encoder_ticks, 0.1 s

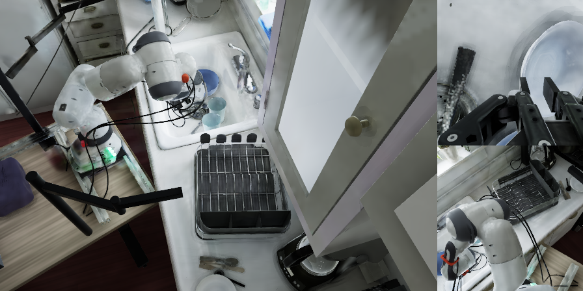R joints -43 55 40 -136 -8 175 -6, 449 152 -136, -1 54 -84, 0 84 54, 23. Camera -38 -923 1201, 30 44 -84, 82 -57 0
1560,2671,2501,496,1954,4037,1979,23

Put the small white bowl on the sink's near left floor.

1555,2666,2504,491,1954,4039,1978,23
